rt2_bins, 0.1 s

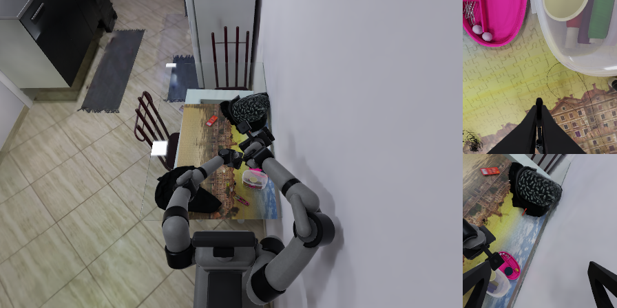R 454 -112 484, 80 0 -60, 37 -79 49, 89. L 527 -48 65, -3 -21 -98, -94 34 -4, 4. Camera -142 -22 1352, 51 1 -86, 2 -100 0

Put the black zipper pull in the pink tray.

0 128 128 128 128 128 128 3 129 116 130 118 124 136 255
